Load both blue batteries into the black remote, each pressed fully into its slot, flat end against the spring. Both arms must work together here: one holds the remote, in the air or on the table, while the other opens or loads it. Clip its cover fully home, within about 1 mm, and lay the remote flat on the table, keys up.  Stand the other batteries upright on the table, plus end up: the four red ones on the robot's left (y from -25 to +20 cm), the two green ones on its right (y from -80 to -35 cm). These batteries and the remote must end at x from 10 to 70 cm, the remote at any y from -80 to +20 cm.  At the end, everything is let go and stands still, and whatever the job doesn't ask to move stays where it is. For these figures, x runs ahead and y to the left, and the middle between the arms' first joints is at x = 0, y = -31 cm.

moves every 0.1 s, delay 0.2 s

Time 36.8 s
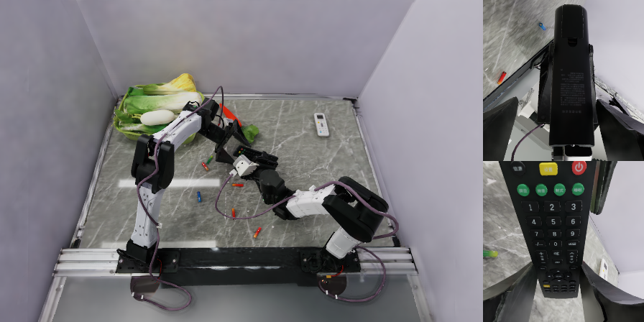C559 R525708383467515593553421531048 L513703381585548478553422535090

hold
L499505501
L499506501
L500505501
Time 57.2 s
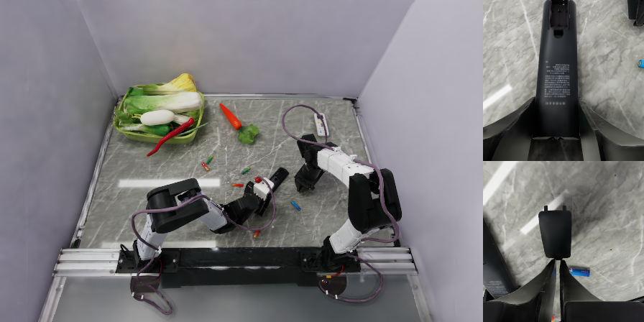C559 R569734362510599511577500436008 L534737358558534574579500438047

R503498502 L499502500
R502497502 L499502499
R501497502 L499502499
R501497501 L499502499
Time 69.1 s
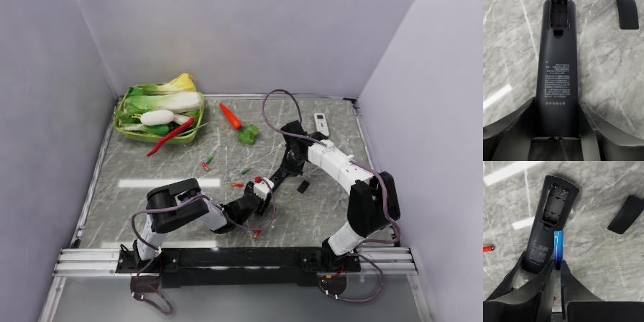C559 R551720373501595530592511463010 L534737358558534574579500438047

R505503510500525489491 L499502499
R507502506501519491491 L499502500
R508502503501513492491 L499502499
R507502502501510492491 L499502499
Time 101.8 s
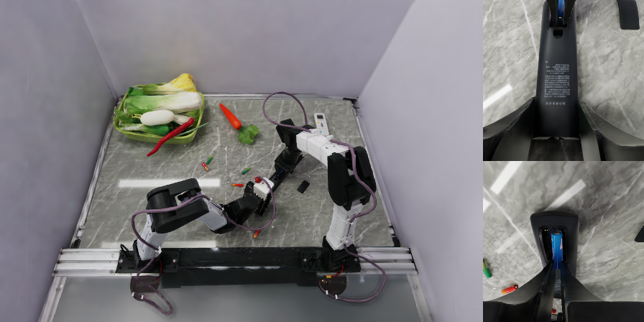C559 R550734378502600507577503436010 L533737358558534574579500439047

R497494496492497502491 L500502499
R497494497495498503491 L500502499
R496493501498499504491 L500502499
R496492501498499504491 L500502499
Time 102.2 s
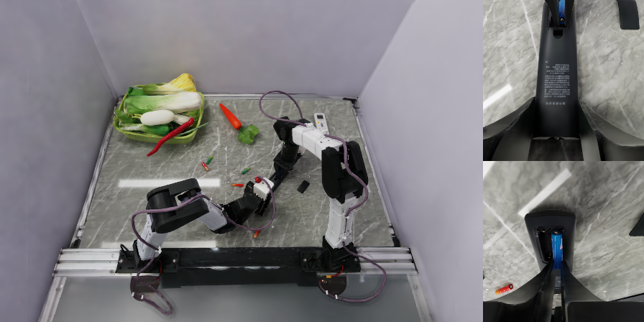C559 R550735377504600498578496438010 L534737358558534574579500438047

R496492501498499504491
R496492501498499504491
R496493501499500504491
R496495500500500504491
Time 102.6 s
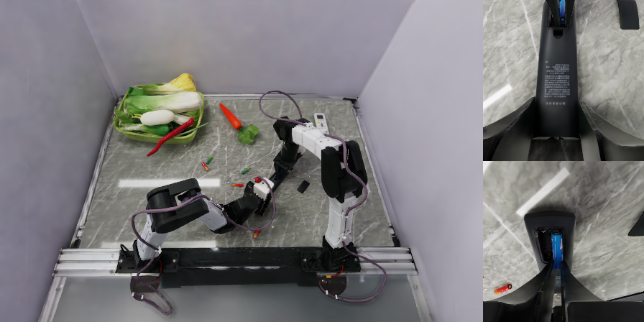C559 R550734377504600497579495439010 L534737358558534574579500438047

R496498499
R496498499
R497499500
hold
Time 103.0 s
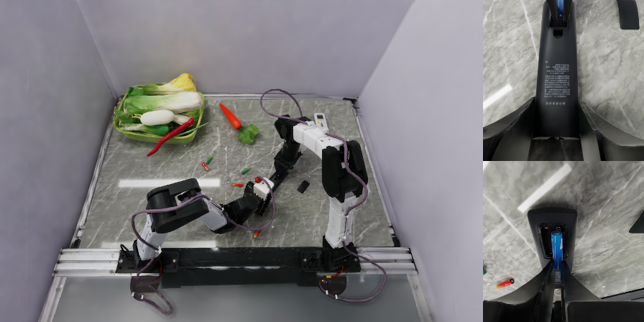C559 R550733377501600496579497439010 L534737358558534574579500438047

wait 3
R501500500
R502501500
R502503500
R502504500
R503505500
R502505500
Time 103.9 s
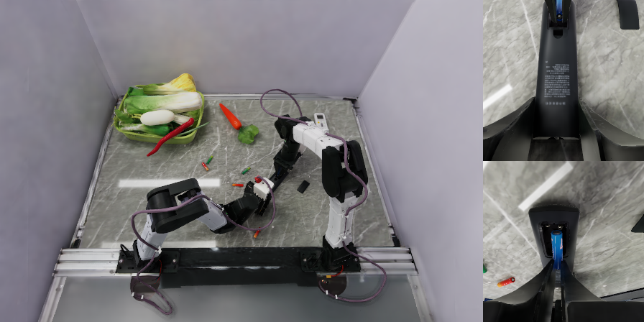C559 R549734377500600496579497439010 L534737358558534574579500438047

R502505500
R503504500
R503503500
R503503500
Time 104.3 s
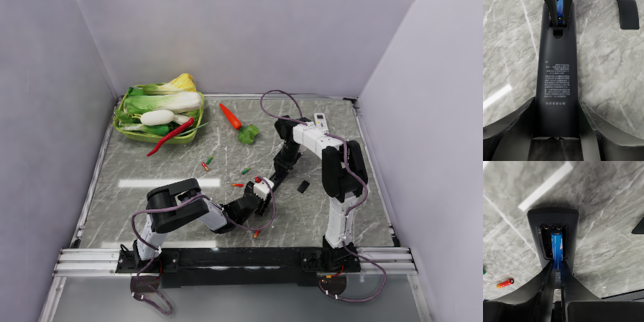C559 R549734377500600496579497439010 L534737358558534574579500438047

R503503500
R503503500
R502502499
R502501500
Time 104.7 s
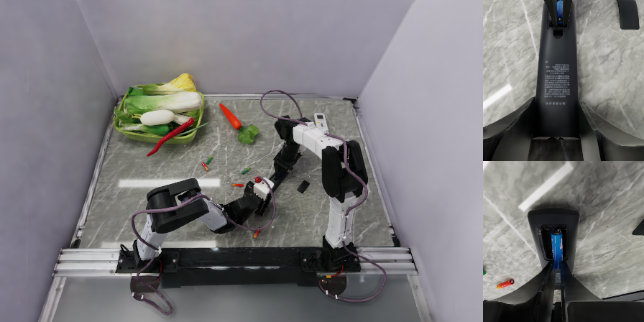C559 R549734377500600497579498439010 L534737358558534574579500438047

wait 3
R501500500
R501501500
hold
hold
R501501500500500500514
hold
hold
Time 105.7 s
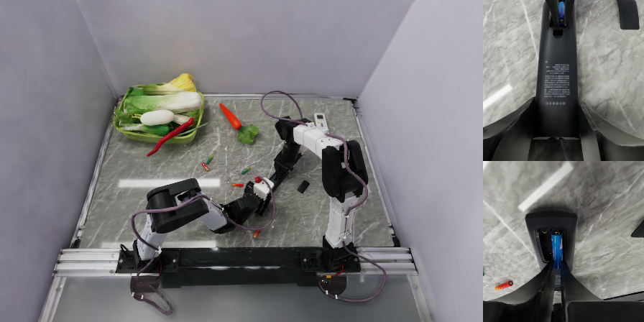C559 R550735377500600497579498439010 L534737358558534574579500438047

R500500501500500500489
R499499500500500500488
R499499500500500500491
R498499501
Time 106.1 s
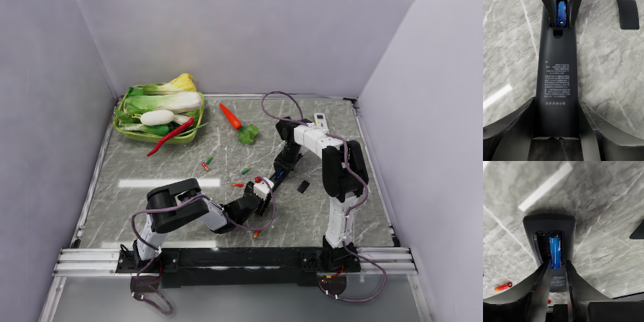C559 R550735377500600496579497439016 L533737358558534574579500438047

R498499501
R498499501
R498499501500500500504
R498499501
R498499502
R498499502
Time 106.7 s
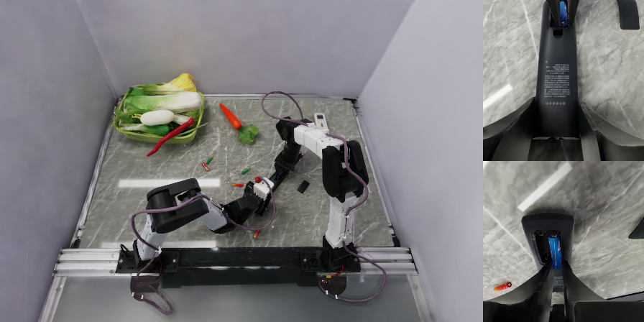C559 R551735377501600496579497439016 L533737358558534574579500439047

R499499502
R499499502
R500494501
R500489500
R500488499503500497500
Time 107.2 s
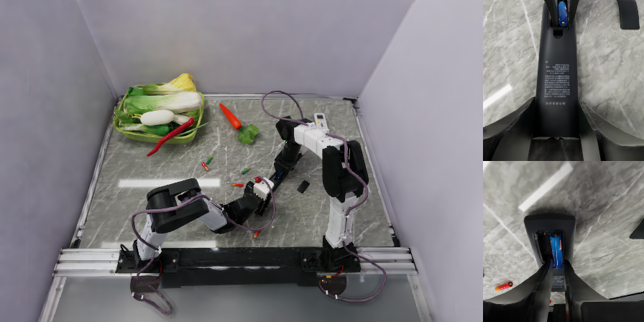C559 R550735378500600497579498439016 L533737358558534574579500439047

R501487496506500495500
R502489495512501490500
R501488495517501487500
R502491495521501485500
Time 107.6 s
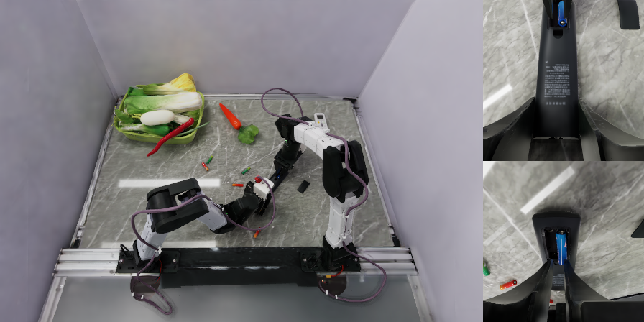C559 R550732379503600501579499439016 L533737358558534574579500439047

R503494500523502484500
R506497503524503484500
R507497506525504484500
R507497507519504488500
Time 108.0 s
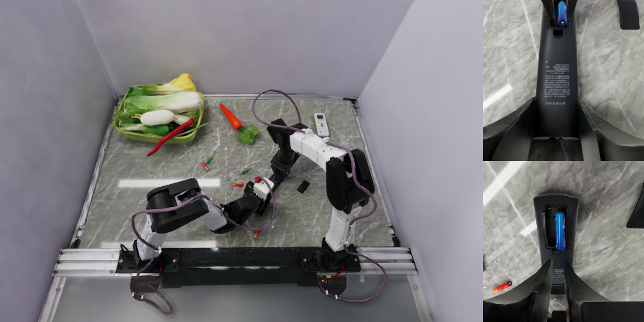C559 R548729376513598517580499441016 L533737358558534574579500439047

R507497507514504492500
R507497508509504495500
R508499504506503496500
R508500501504503497500
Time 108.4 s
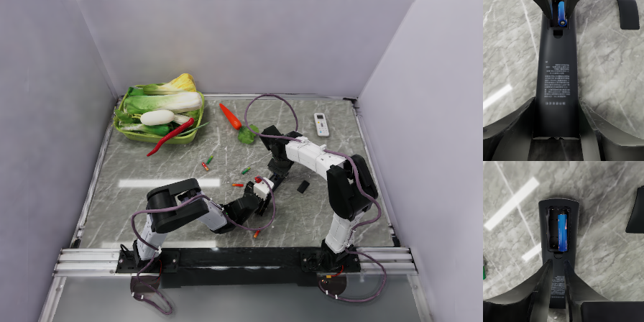C559 R548729377523592532580501440016 L533737358558534574579500439047

R507500500503502497500
R505500499503502498500
R503499500
hold
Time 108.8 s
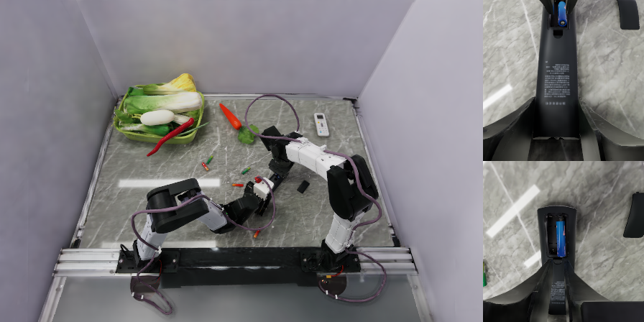C559 R550729378526591533579500438016 L533737358558534574579500439047

hold
hold
R499501499
R499501499
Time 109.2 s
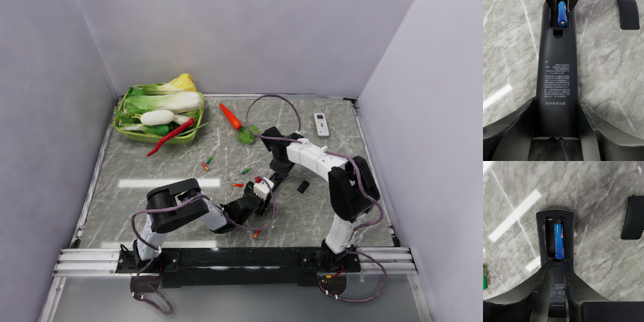C559 R550728378527590535578501437016 L533737358558534574579500439047

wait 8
R499503499499499500491
R499506499499499500491
R498508498499499500494
R498510497
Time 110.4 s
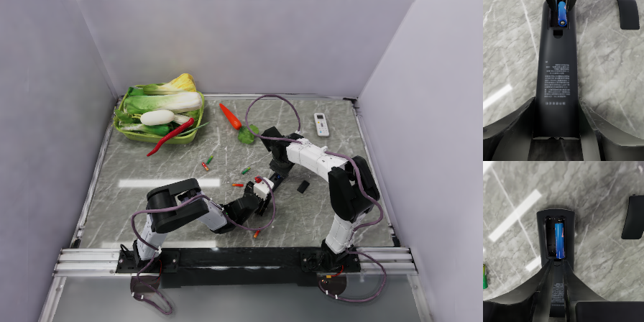C559 R550728378527590535578501438005 L533737358558534574579500439047

R498509498
R498507499
R498505500
R499505500
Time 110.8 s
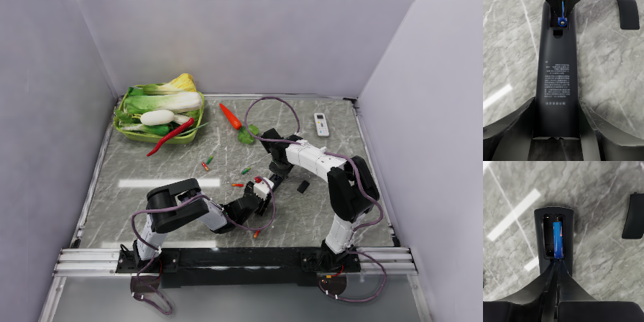C559 R550730377527590535579501438005 L533737358558534574579500439047

R499505500
R499505500
R499504500
R500504499
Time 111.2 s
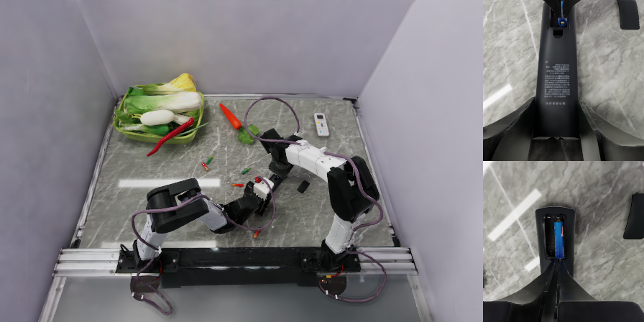C559 R550730377526590535579501438005 L533737358558534574579500439047

R500504499
R500504499
R500503499
hold
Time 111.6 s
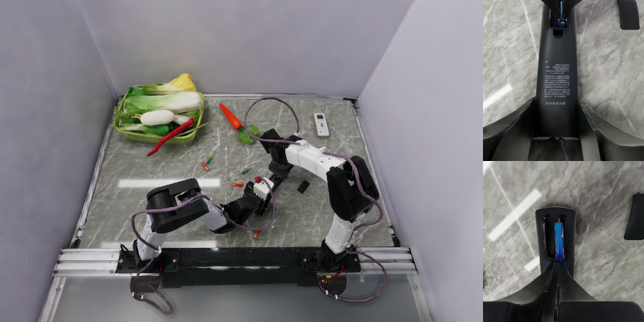C559 R550730377526590535579501438005 L533737358558534574579500439047

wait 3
R499501500
R499504500
R500504501
R501505501
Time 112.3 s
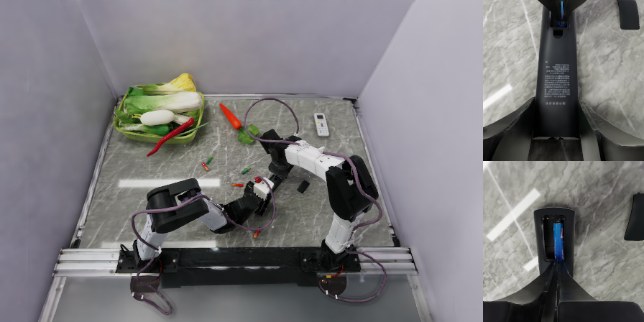C559 R550731377527590535579501438005 L533737358558534574579500439047

R502504503
R504504505
R506504507
R506505508
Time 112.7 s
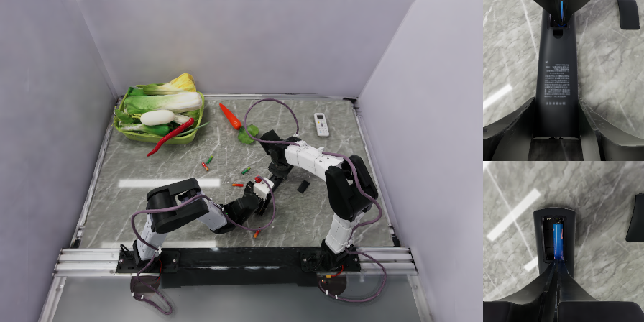C559 R550732377526590535579501438005 L533737358558534574579500439047

R508506510
R509507510
R508507508
R507508506
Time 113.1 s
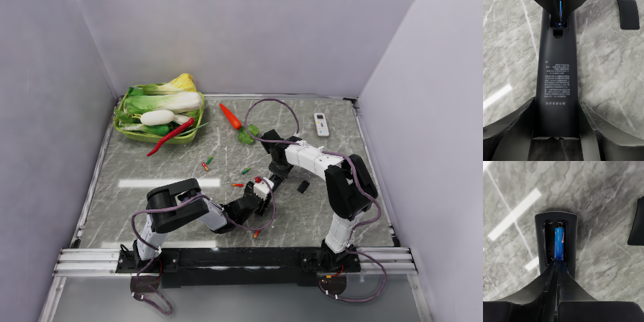C559 R550733379526590535579502438005 L533737358558534574579500439047

R506510505
R506511505
R506513505
R505512504
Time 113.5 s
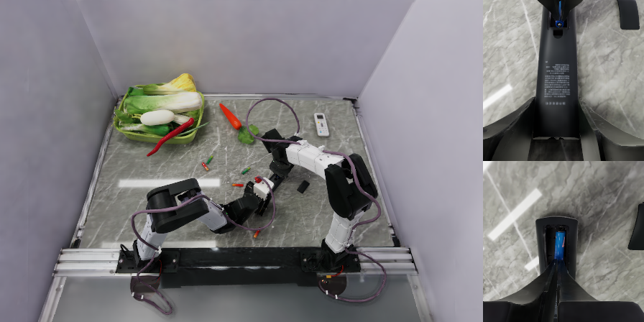C559 R551733379526590535579502439005 L533737358558534574579500439047

R505511504
R505510504
R505510504
R505510504
R505510504
R504510504
R504510504
R505510503
R506511503
R507511502
R508511502
R508511501
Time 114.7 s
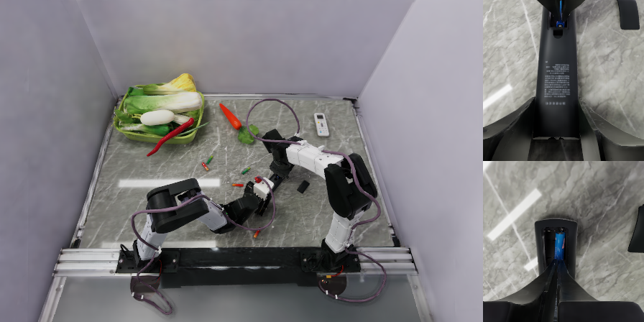C559 R551734379526590535579501439005 L533737358558534574579500439047

R507511501
R507511501
R507511501
R508510501
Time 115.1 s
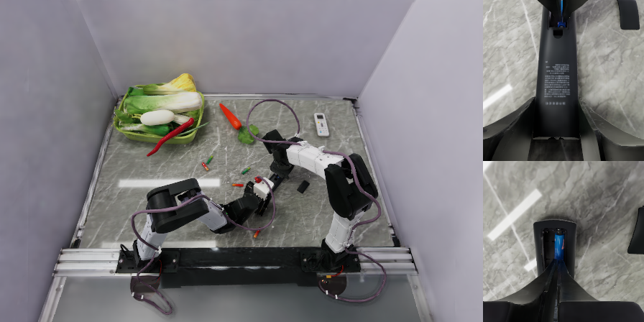C559 R551734379525590536579502439005 L533737358558534574579500439047

R507510501
R508510501
R507510501
R507510501
R507510501
R508510501
R508512501
R508514500
R508516500
R508517500
R508518499
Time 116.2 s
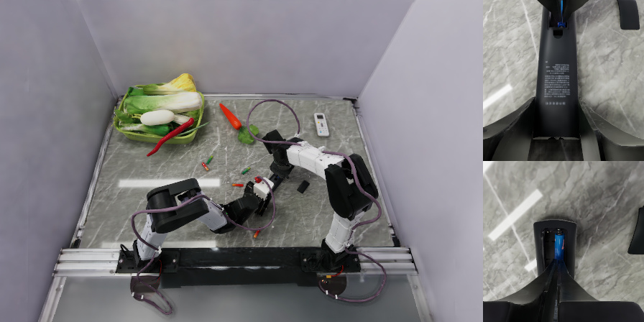C559 R551734379525590537579503439005 L533737358558534574579500439047

R508520499
R508520499
R509521499
R509522499497501498500
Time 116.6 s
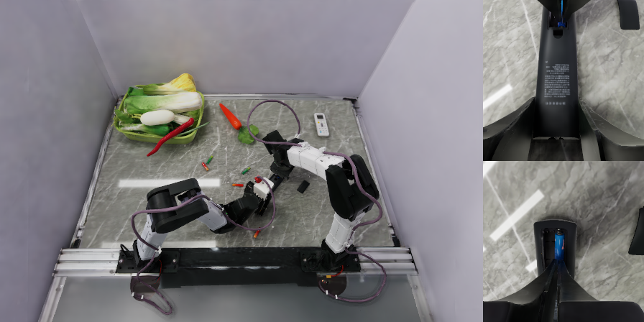C559 R551734379525589537579504439005 L533737358558534574579500439047

R509522499497501498500
R509523498497501498500
R509524498497501498500
R509524498497501498500
R500500500500500500500
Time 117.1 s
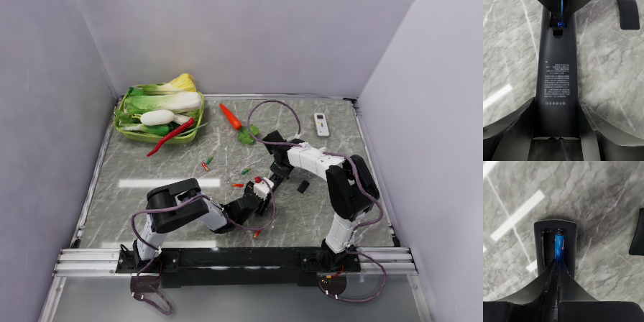C559 R551734379524589538579504439005 L533737358558534574579500439047

hold
R501500500
R502499500
R502498500
R502498500
R502498500
R502498500
R502498500
R502498500
R502498500
R502498500
R502498500
R502498500
R502485500
R503471500
R503458500
R502446501
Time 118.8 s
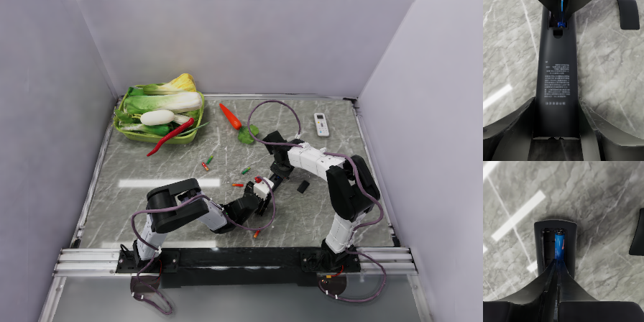C559 R551734379524589538579504439005 L533737358558534574579500439047

R486454505501496501500
R473467506501492501500
R461483506499488501500
R469494503497490500500
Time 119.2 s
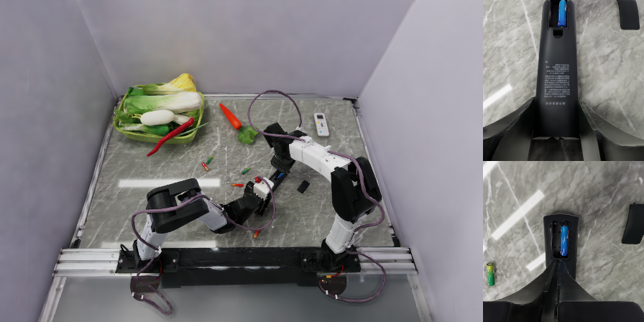C559 R549723381523589539580505441005 L533737358558534574579500439047

R469500502496489499514
R468499503496488499514
R458495505498486500510
R465494504499488500500
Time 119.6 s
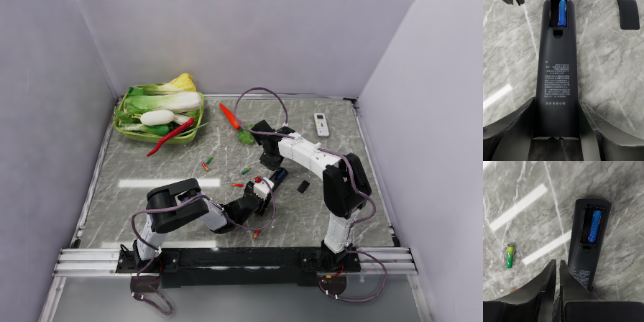C559 R539724382520590538585504448013 L533737358558534574579500439047

R465495501498488500519
R466496499498488499519
R458495501498486499514
R466496499498488499500
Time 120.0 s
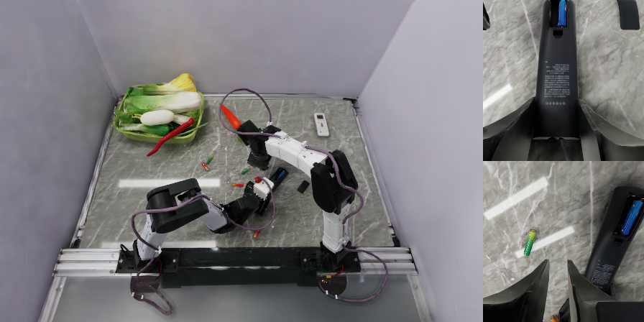C559 R527725383515591539590503458030 L533737358558534574579500439047

R466497495497487499500
R467496493497487499500
R459495494497486499500
R468495495498488500500
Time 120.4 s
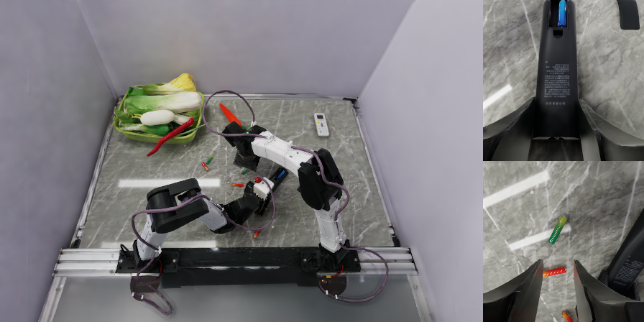C559 R515726383511591539595502469037 L533737358558534574579500439047

R467497490498488499500
R469498487497487499500
R460496487498486499500
R469496490498488500500
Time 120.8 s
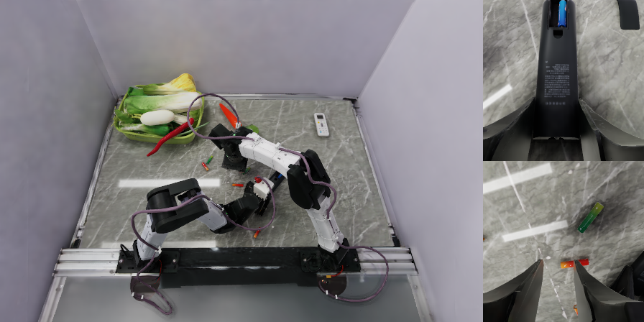C559 R504727381507592539598502479037 L533737358558534574579500439047

R469497486498487499500
R471497484497487498500
R463495484498486499500
R472496487498488499500
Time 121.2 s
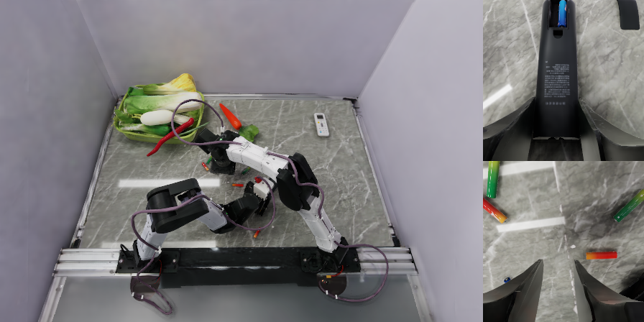C559 R493728377502593538599502490037 L533737358558534574579500439047

R474498480497487498500
R478497478497488498500
R476495481498488498500
R478496481499489499500
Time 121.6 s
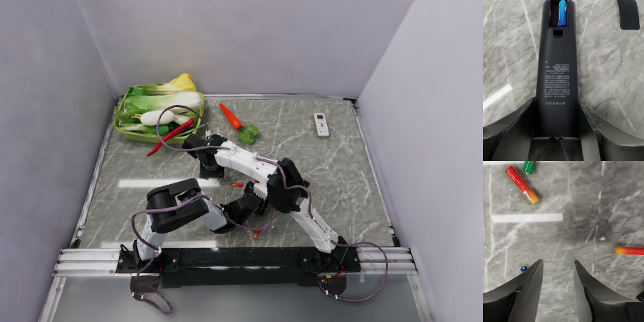C559 R483729372498593536600502501037 L533737358558534574579500439047

R484496484498491498500
R490498487498492498500
R492498492499494499500
R494499493499494499500
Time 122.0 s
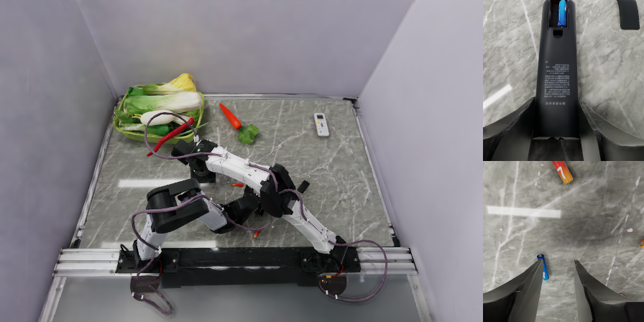C559 R475730367495593535599501510037 L533737358558534574579500439047

R494499493499495499500
R492499493499495499500
R492499493499495499500
R493498493499495500500
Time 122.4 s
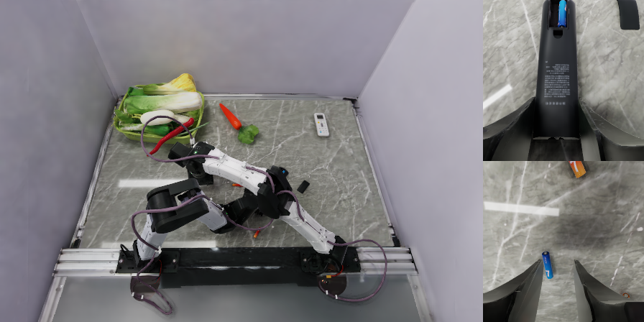C559 R473732365495594534599501514037 L533737358558534574579500439047

R496497494500495500500
R498495496500496500500
R499495498500497500500
R499495499
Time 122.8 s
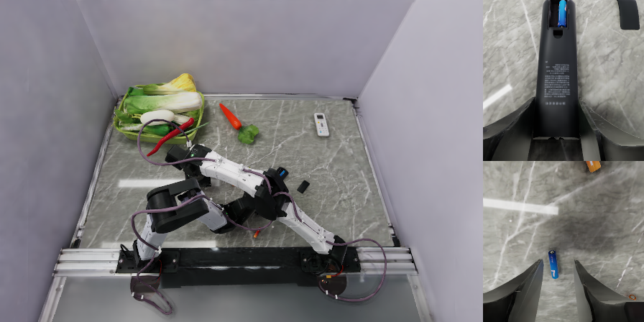C559 R471733364494594534599500516037 L533737358558534574579500439047

R499495499
R499494500
R499495499
R499495499
R499495500
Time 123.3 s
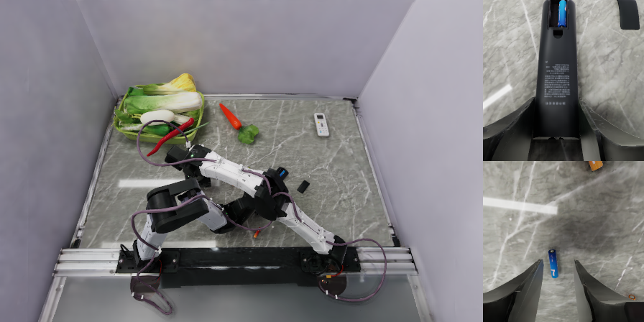C559 R471733363494594533598500517037 L533737358558534574579500439047

R499495500
R499496500
hold
hold
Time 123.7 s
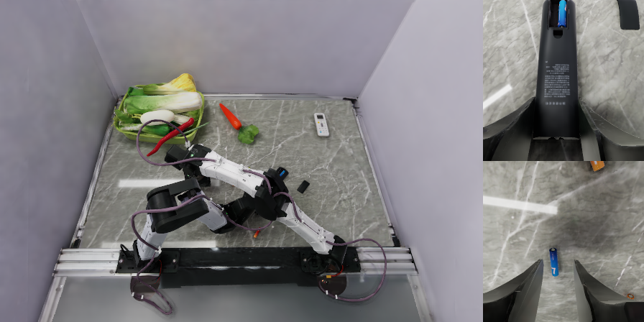C559 R471732363493594533598500518037 L533737358558534574579500439047

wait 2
R499502499
R498504497500499500500
R497506495
R496508494500498500500
R496511494500497500500
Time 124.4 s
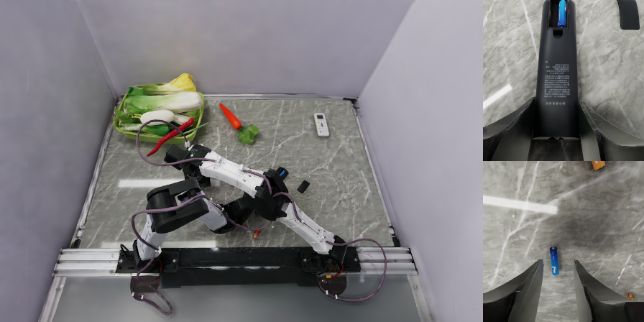C559 R471732363493594533598500519037 L533737358558534574579500439047

R497510497
R498508499
R498503502
R498502502
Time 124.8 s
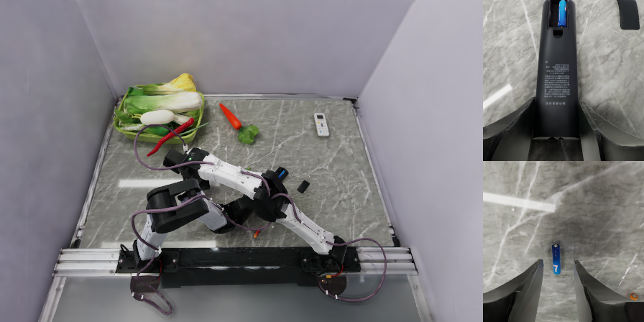C559 R470734361494594532598499521037 L533737358558534574579500439047

R499502502
R499502502
R499502502
R500500501
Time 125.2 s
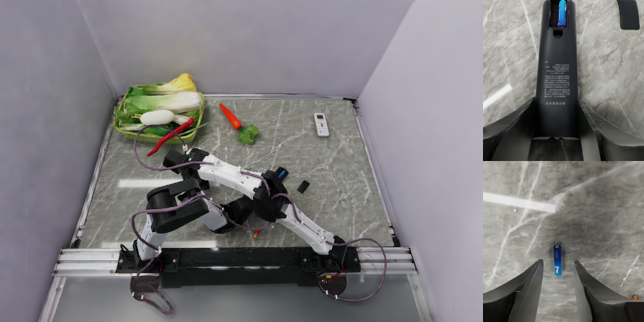C559 R470734361493594533598500522037 L533737358558534574579500439047

R499497502
R499496501
R499494501
R500494501
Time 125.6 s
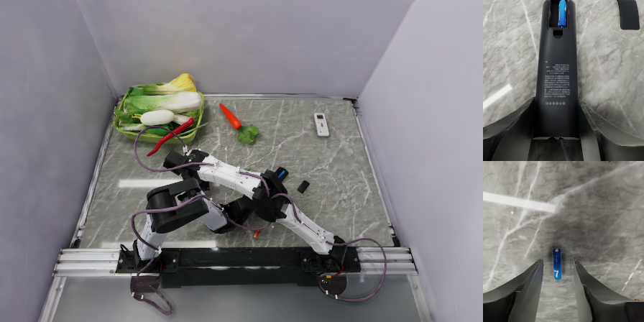C559 R470736361493594533598499522037 L533737358558534574579500439047

R500495501
R500495501
R500495501
R500495500
R500496500
R500498500
hold
R501502500
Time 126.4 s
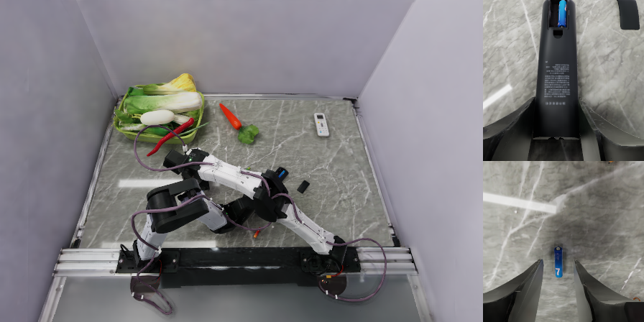C559 R469734361492594533598501522037 L533737358558534574579500439047

R501503500
R501503500
R500502499
R500502499
R500502500
R501506500
R500509500
R500512500
R499510501
R498510501
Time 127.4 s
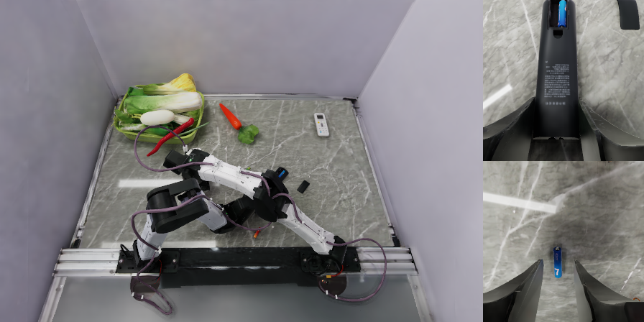C559 R470736361493594533598500522037 L533737358558534574579500439047

R497509501
R497509501
R497506501
R498505501
